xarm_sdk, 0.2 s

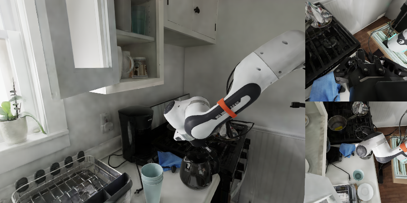R 375 -30 146, -30 -59 -75, -88 48 -3, 48. Camera 86 616 566, 72 -65 -22, -67 -74 -2
arm.set_servo_cartesian([375.2, -29.6, 145.9, -177.8, -41.0, -120.2])
arm.set_gripper_position(461)

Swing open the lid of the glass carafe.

arm.set_servo_cartesian([386.1, -23.9, 147.0, -179.5, -49.9, -120.1])
arm.set_gripper_position(455)
